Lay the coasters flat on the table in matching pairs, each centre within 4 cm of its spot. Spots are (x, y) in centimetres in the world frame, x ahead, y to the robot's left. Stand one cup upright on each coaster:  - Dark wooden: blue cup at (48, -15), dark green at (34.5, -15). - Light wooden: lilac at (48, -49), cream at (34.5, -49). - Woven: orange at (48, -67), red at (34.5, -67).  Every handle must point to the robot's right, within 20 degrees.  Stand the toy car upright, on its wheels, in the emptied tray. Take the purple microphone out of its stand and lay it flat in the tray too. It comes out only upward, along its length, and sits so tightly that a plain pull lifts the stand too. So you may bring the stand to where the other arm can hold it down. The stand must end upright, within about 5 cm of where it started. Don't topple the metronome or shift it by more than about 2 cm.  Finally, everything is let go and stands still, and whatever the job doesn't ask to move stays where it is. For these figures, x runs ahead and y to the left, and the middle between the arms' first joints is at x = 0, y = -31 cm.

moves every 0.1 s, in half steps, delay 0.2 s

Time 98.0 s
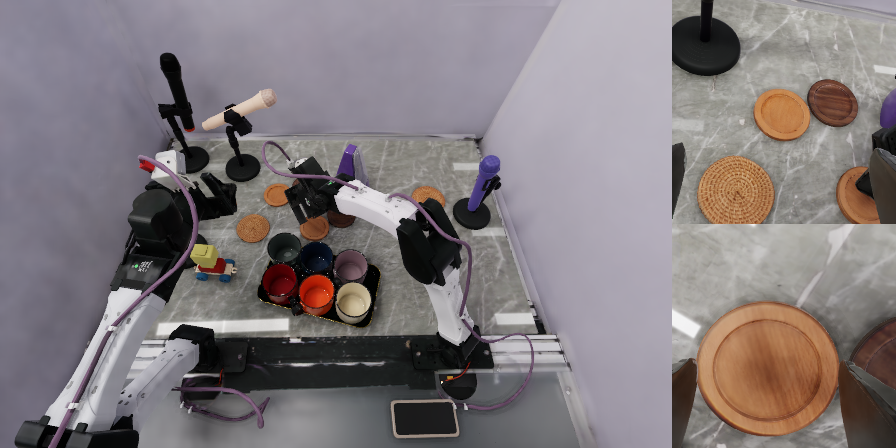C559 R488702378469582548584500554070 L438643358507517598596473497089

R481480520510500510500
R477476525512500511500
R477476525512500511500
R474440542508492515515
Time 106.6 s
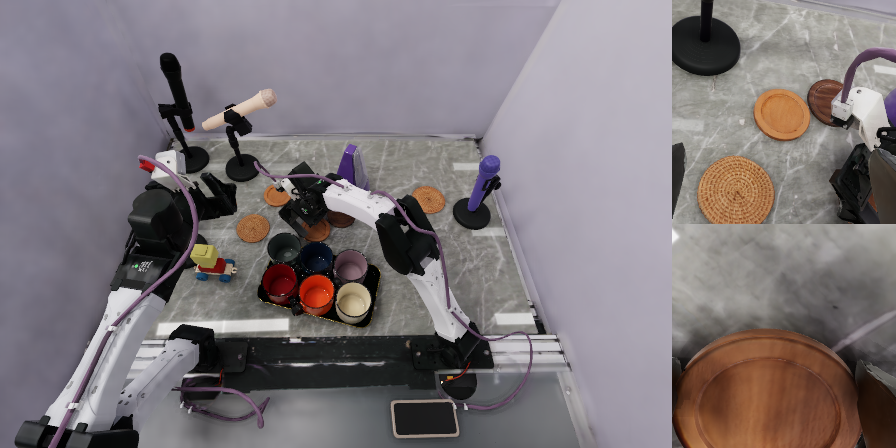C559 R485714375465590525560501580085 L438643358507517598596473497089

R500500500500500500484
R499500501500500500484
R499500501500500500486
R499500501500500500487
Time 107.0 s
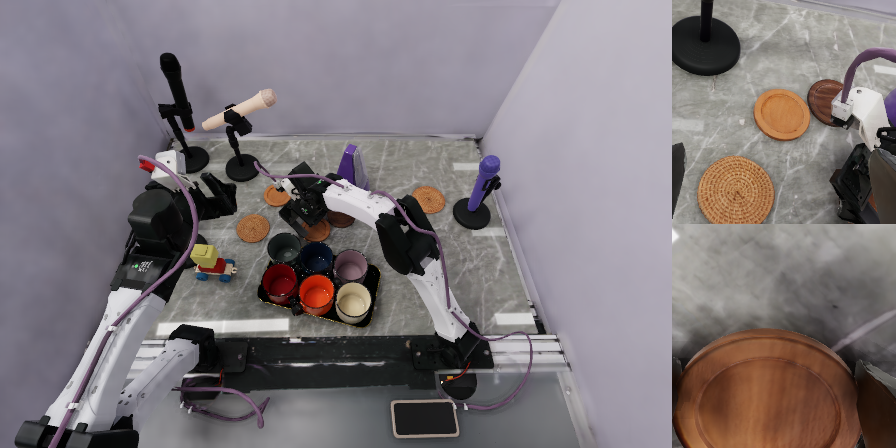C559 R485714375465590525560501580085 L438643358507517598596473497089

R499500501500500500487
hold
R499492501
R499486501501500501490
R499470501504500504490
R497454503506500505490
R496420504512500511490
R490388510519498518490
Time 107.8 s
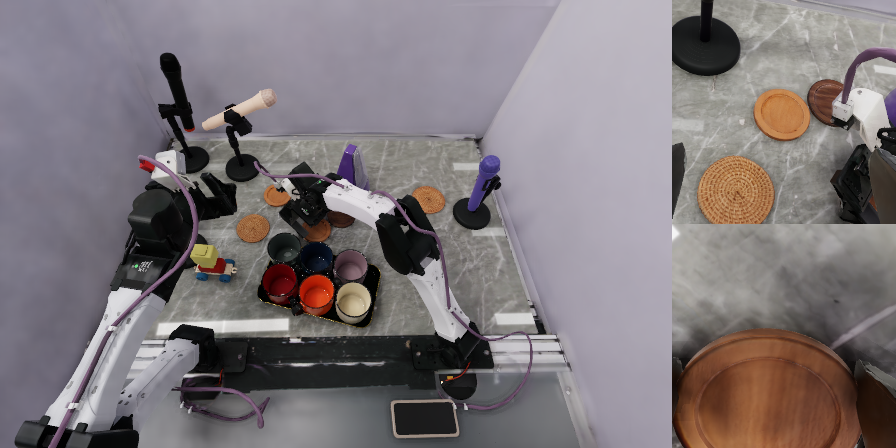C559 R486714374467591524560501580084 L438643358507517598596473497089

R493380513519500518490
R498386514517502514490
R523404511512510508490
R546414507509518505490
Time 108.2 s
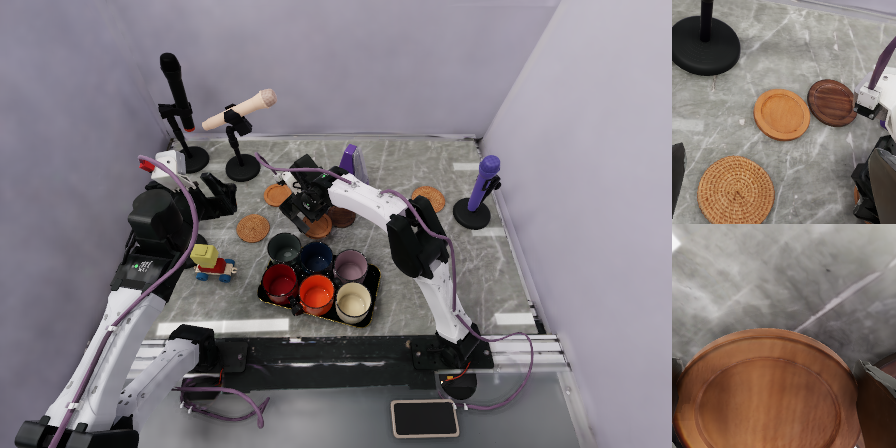C559 R486701374462588528560500580084 L438643358507517598596473497089

R567418511509526505490
R584422513509532505490
R584436513509532505490
R584458513507534504490
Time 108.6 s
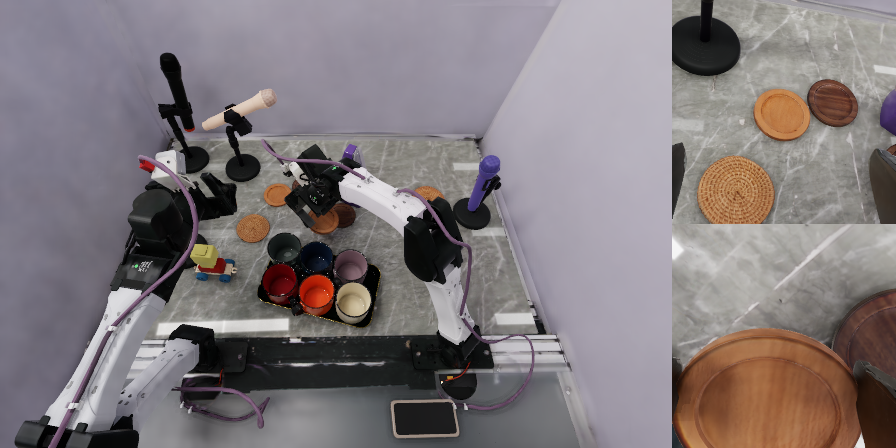C559 R495691372465588532567500574084 L438643358507517598596473497089

R584474510506534503490
R581480510507532501490
R583482517509534503490
R586482523510536504490
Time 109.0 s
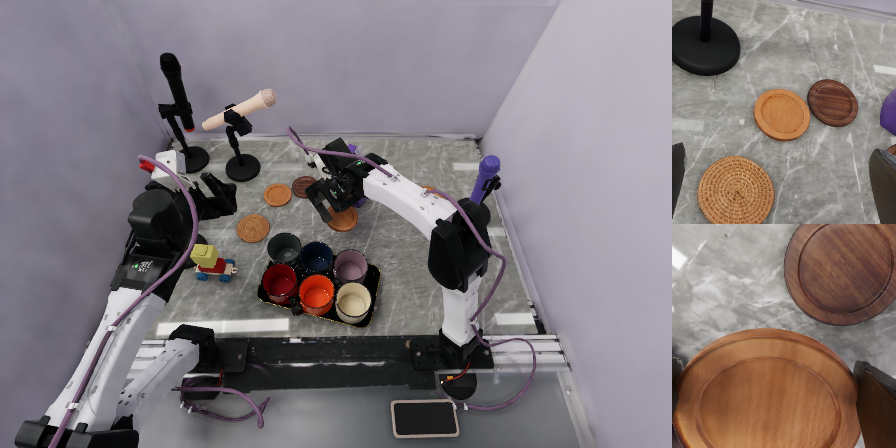C559 R509688371472589535578500562084 L438643358507517598596473497089

R581484524511536505490
R582488533513538504490
R579490541514538505490
R572490546514534505490
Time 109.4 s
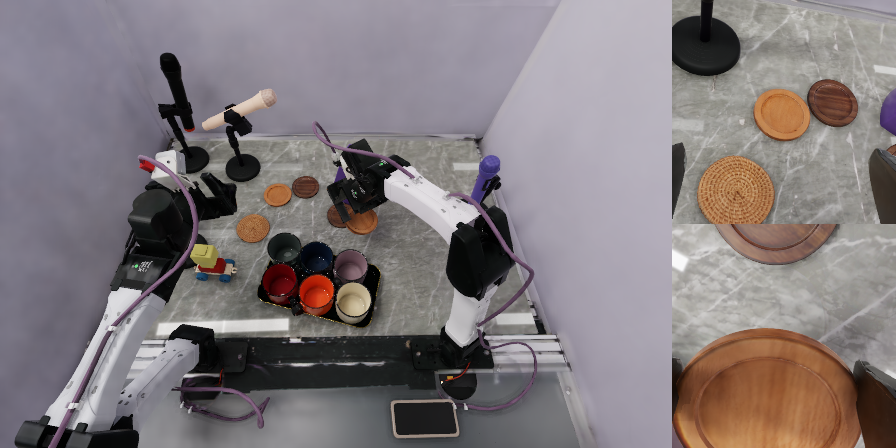C559 R523687370480590538588500548084 L438643358507517598596473497089

R574494553516536504490
R574496558516538504490
R564496557516534504490
R567498566514536502490
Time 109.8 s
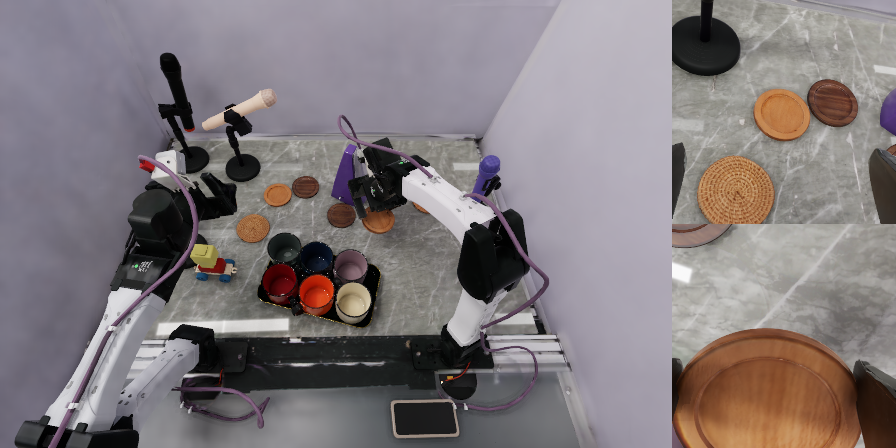C559 R536689373487591540595499531084 L438643358507517598596473497089

R567500571514538502490
R558502570511534502490
R554508586510536501490
R546514600510538501490
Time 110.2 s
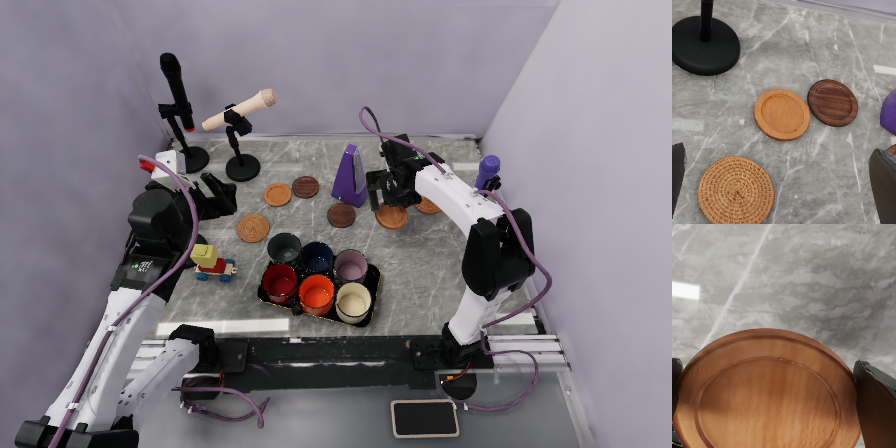C559 R547689378495591542599500513084 L438643358507517598596473497089

R536512594508534500490
R530522591506536500490
R521526594504538498490
R514526590504534498490
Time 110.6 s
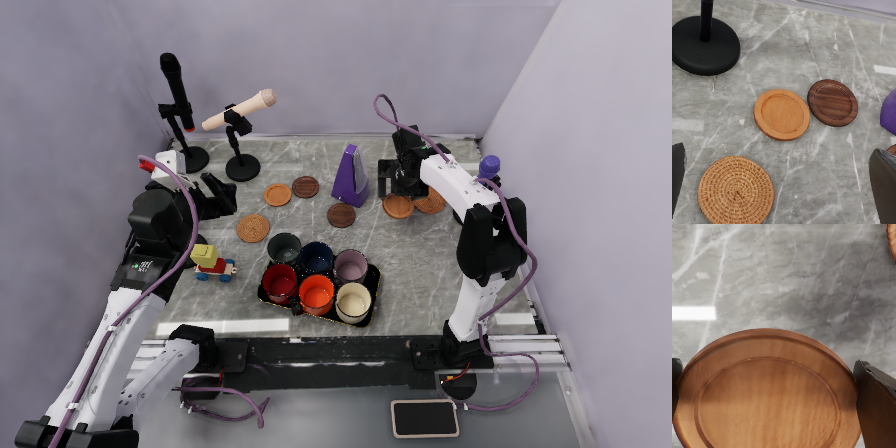C559 R553692388501590543600500497084 L438643358507517598596473497089

R510544586503532497490
R505554573500530497490
R502552568503528497490
R502556557504522498490
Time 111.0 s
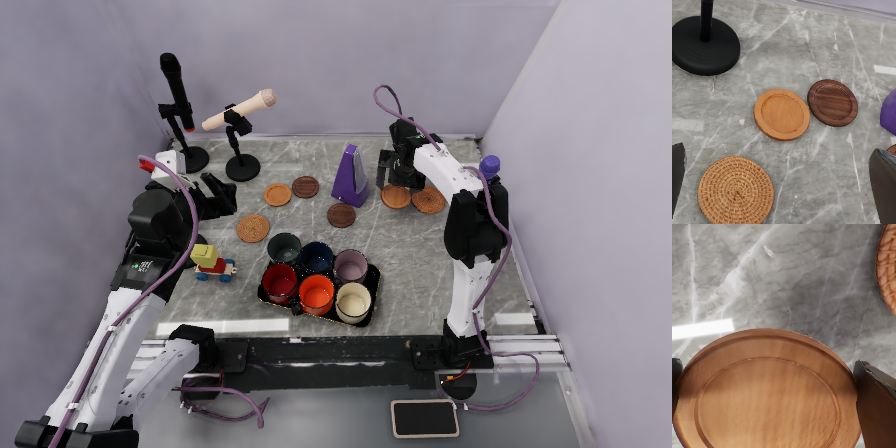C559 R553697399507591541598500482084 L438643358507517598596473497089

R503552541506516497490
R503546538508512497490
R500540541508508497490
R500532541511506497490
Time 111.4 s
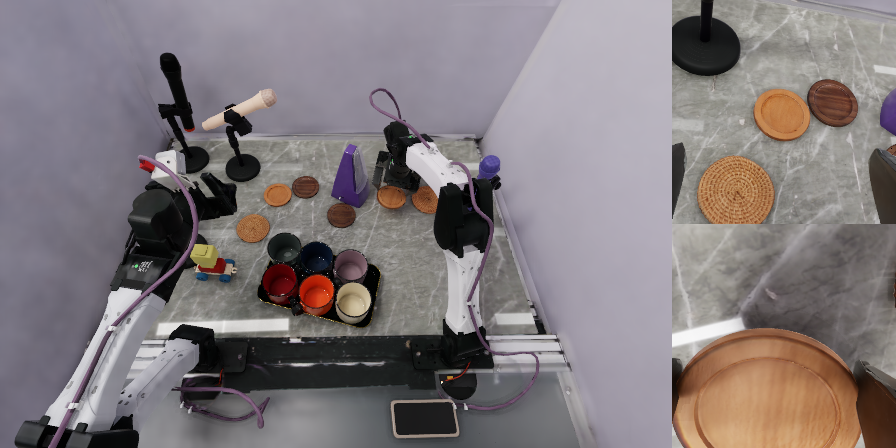C559 R553705402511592537596499474084 L438643358507517598596473497089

R500532538511504497490
R500524538513502498490
R498524537513502498490
R500530533511502497490
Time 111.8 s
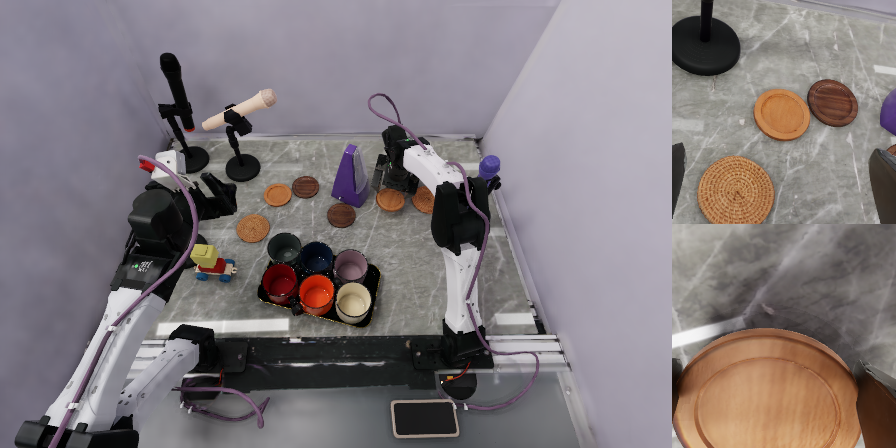C559 R553708403512592536596499472084 L438643358507517598596473497089

R501536528508500497490
R502540524508500497490
R502540521507500496490
R504536523507500496490
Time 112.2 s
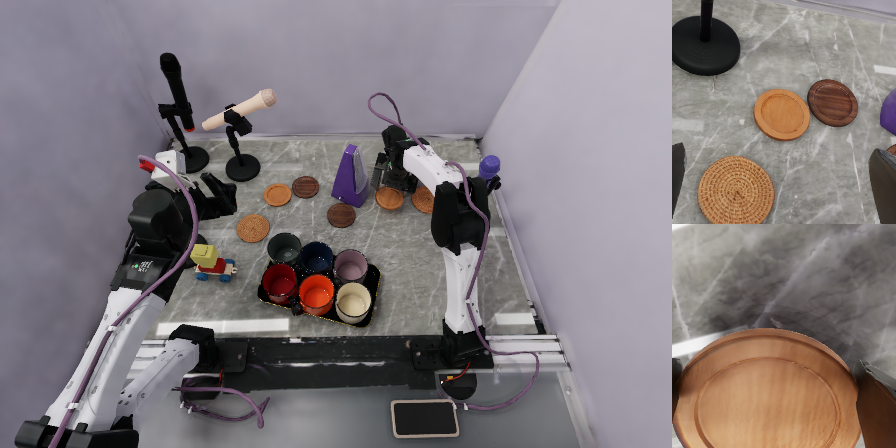C559 R553709405511592538596500471084 L438643358507517598596473497089

R501528525508500497490
R502526524508500497490
R504526523507500496490
R502524521506500497490
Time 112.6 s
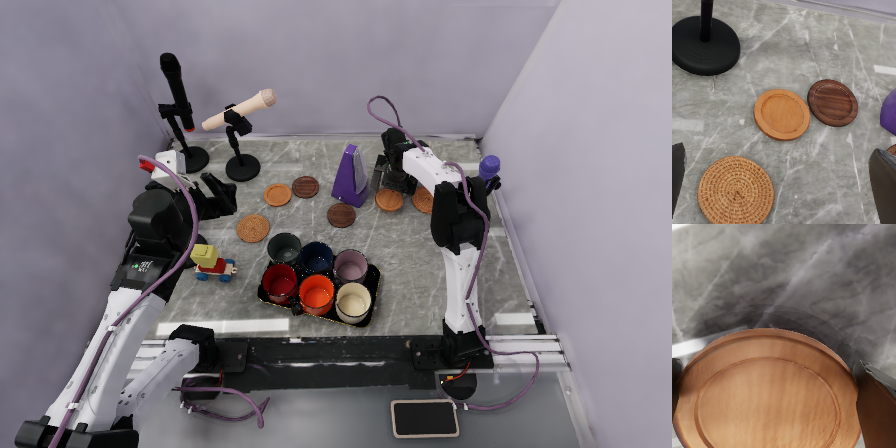C559 R553710405511592538596500471084 L438643358507517598596473497089

R502522521506500497490
R501520520506500497490
R502510516
R502500513
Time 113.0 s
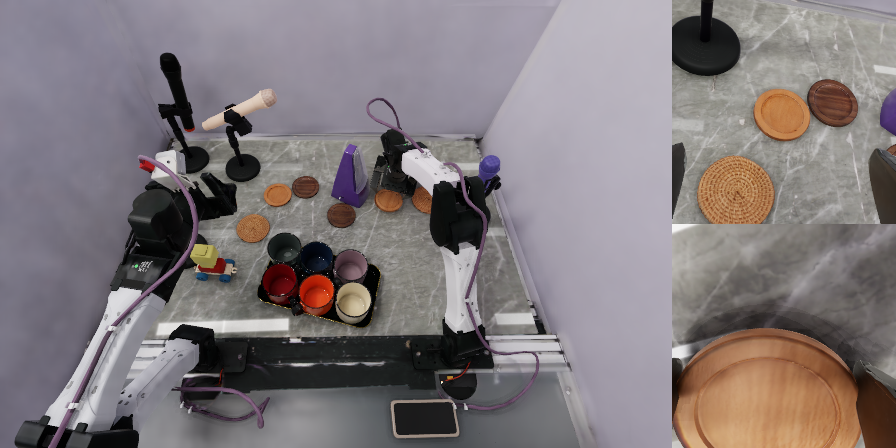C559 R553713406512591539596499471084 L438643358507517598596473497089

R500494508
R500496503
hold
hold
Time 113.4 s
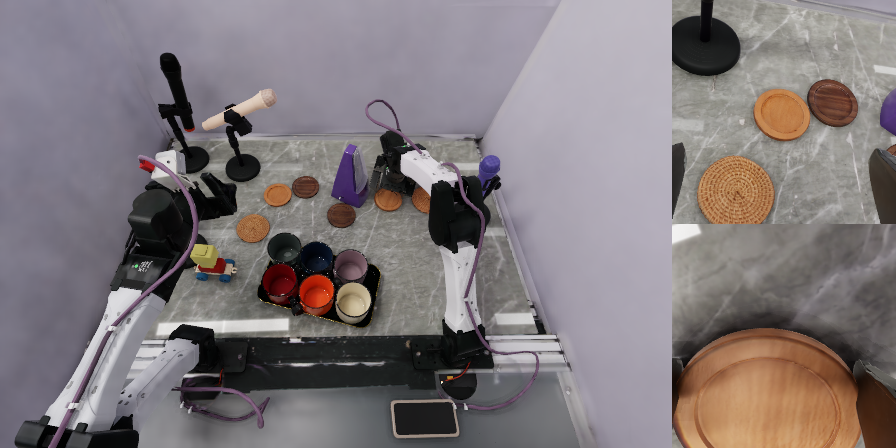C559 R553714407513590541596500471084 L438643358507517598596473497089

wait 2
R501498499500500500514 L497518509489492495500
R500498497500500500506 L496536519478482488500
R501498501500500500505 L495552526467474483500
R502498504 L491558527463468481500
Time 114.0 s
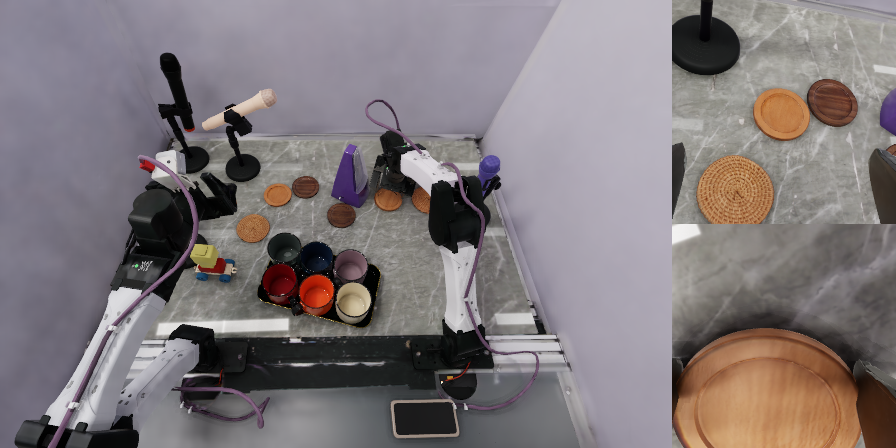C559 R553714408513590541596500471088 L438644359506520598596472500089

R505494513503502500500 L485556522464462483500
R506492520 L481554518466458484500
R508482524507502501500 L482554513467456486500
R508472524509504503500 L481552515468452487500
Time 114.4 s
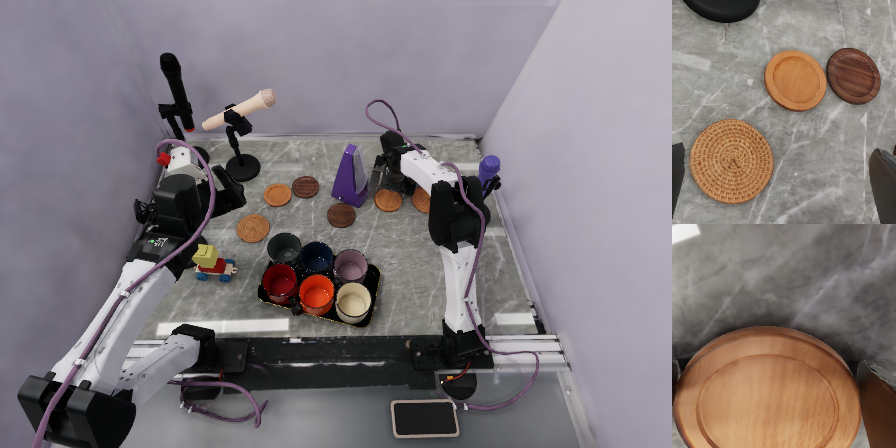C559 R553714408513590541596500471088 L439656364496541591592467519089

R510458515509504503500 L482558513469450490500
R509436514513504504500 L481564512467450491500
R506438514513502504500 L481564512467448494500
R506440511513502504500 L479566511469448495500
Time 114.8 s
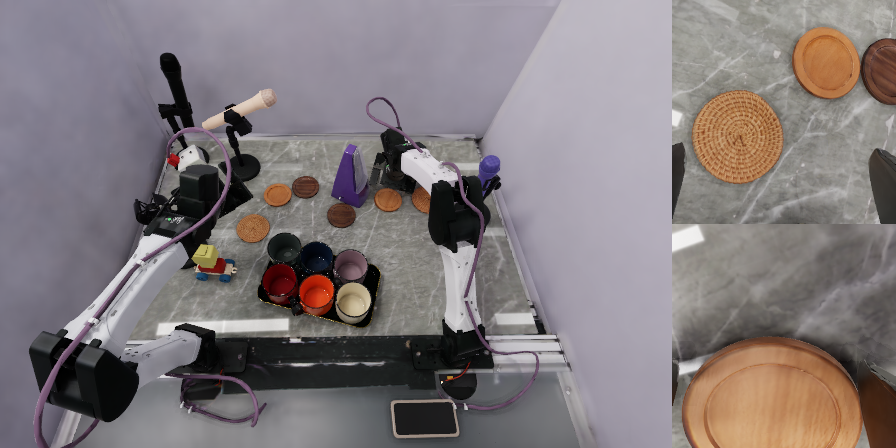C559 R553713409513590543596500471088 L438666367482556581585467542089

R506442511513502504500 L479566511470448497500
R506446511511502502500 L478568509472448495500
R506452511510502504500 L473564508472446495500
R507456510509502503500 L471560508472446495500
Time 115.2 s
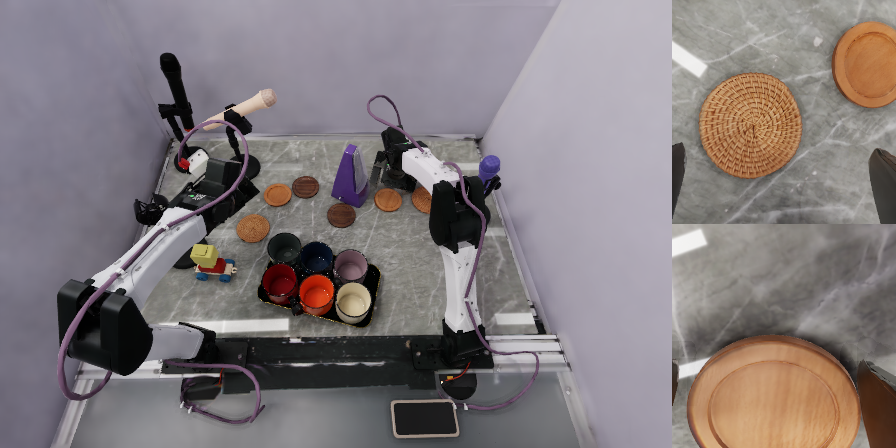C559 R553711410512589544596501471088 L437678371468569565572473564089

R506458508509502503500 L465556503472446495500
R503466506507502501500 L459554500470448497500
R499482504 L452556493469446498500
L449556490467446497500
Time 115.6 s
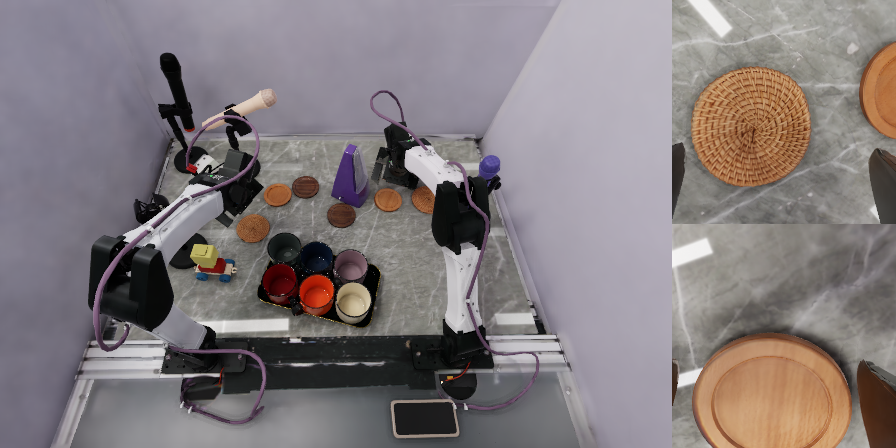C559 R554705411512587547595503470088 L437688375460578547556479581089

R499508499 L451562485466448498500
R499510499 L455560480469452498500
R498512496 L467546474473462499500
R500512497 L478540471479472499500
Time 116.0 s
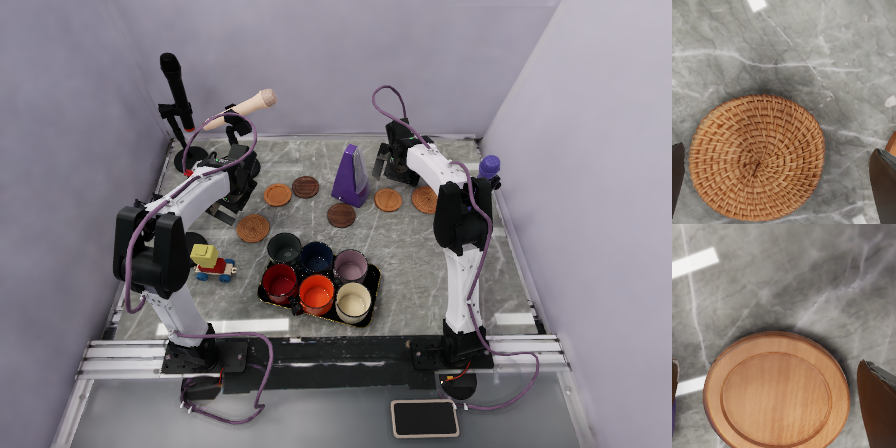C559 R554703412512587549595504470088 L431697377453584527534489593089

R498512496 L486530474483478501500
R498512496 L488528478486484500500
R497512497 L488526481486486500500
R500512497 L487524479486488500500
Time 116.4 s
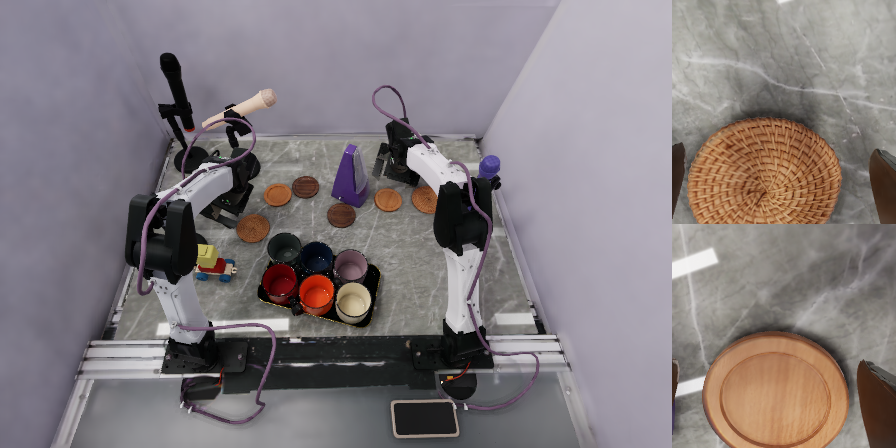C559 R554703412512586549595504470088 L429703376452586517524495597089

R499510499 L488520481487488502500
R499510499 L488518481487490502500
R499510499 L490516482489490500500
R500510500 L490514482489492500500
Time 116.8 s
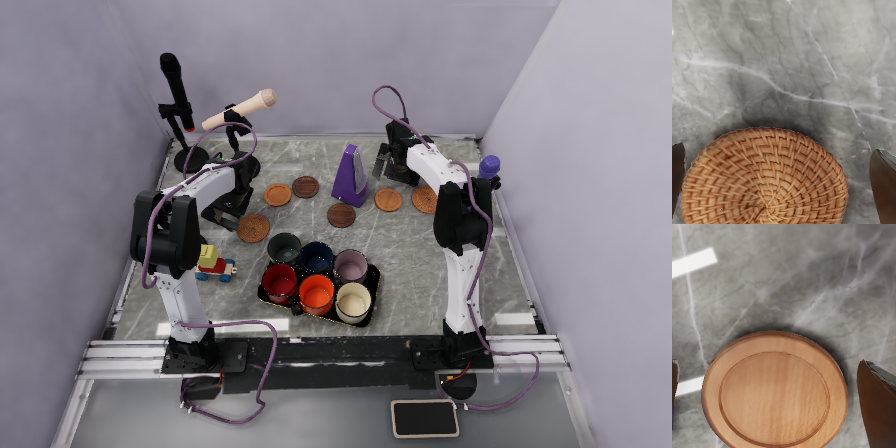C559 R554703411512587548595504470088 L429707376452587513520497598089

R500508500 L488510483490492502500
R500504500 L488506483490494502500
L488502483490496502500
L488500483490496502500
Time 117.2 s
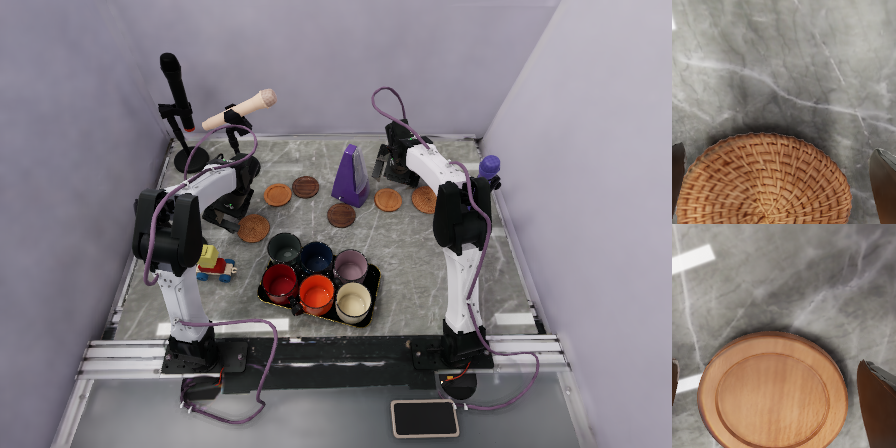C559 R554705411512587547595503470088 L429709376452587511518498598089

L488500483490496502500
L490500485492496503500
L490500485492496503500
L492500485492498503500
L495500487494500503500
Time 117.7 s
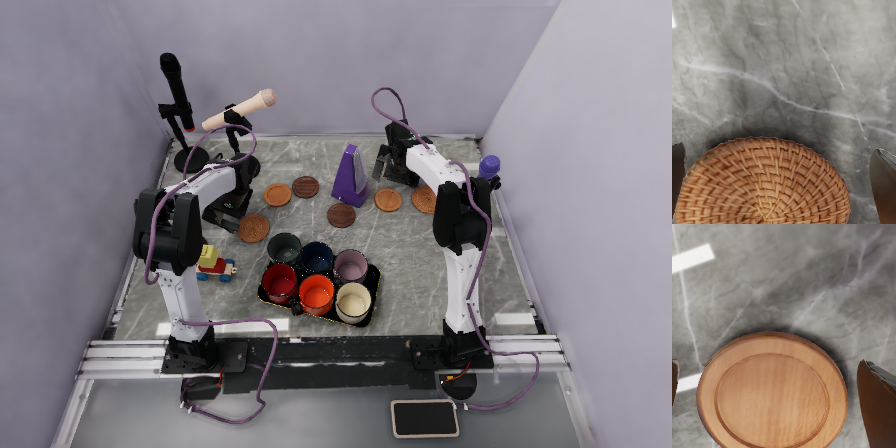C559 R554705411512587547595503470088 L428709375452587509517499599089

L497498494
hold
hold
hold
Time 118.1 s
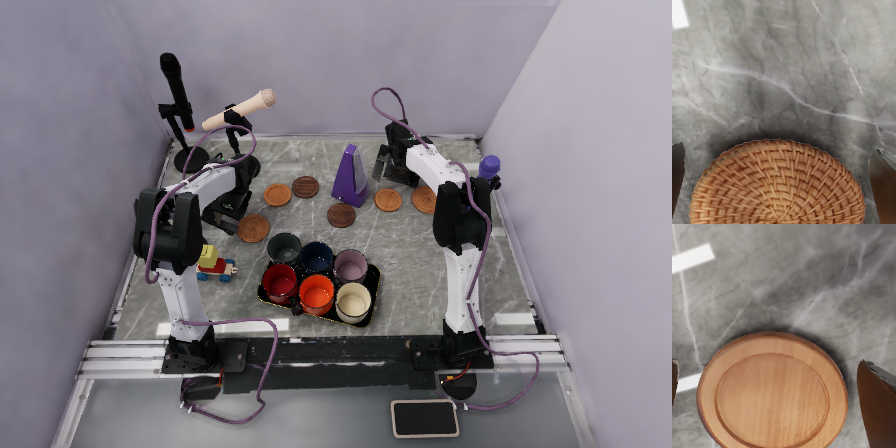C559 R554705411512587547595503470088 L428709374452587507516502599089

hold
L496504502
L494508500
L496514502
L494522500
L494526497
L494532497
L494532495
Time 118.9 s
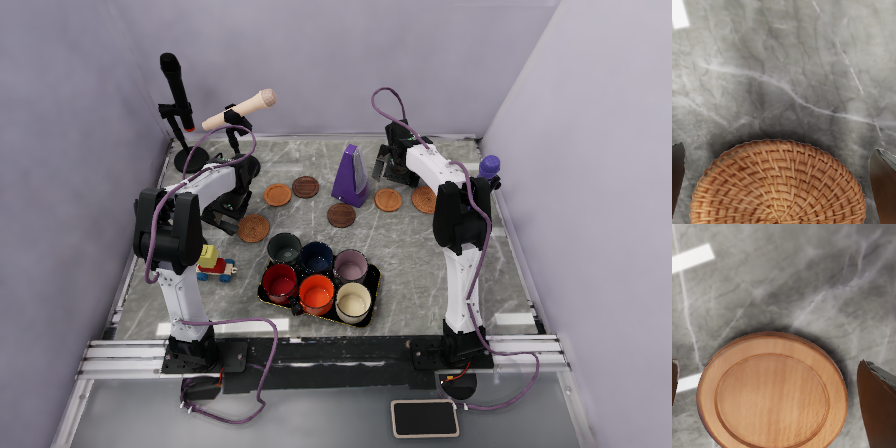C559 R554705411512587547595503470088 L428710374452587507516501599089

L494530497
L494528497
L494528497
L494528495
